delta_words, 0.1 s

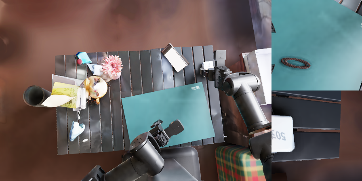R 392 1239 282, -4 92 40, 100 0 9, 54. L 138 1149 -26, 29 92 25, 55 5 -83, 49. Camera 1257, 0 99 13, 100 0 0

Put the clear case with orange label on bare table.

R left 1 down 4 near 1 tipaway 0 close 35 L right 20 down 11 away 1 tipnear 2 cw 5 tipleft 3 open 1
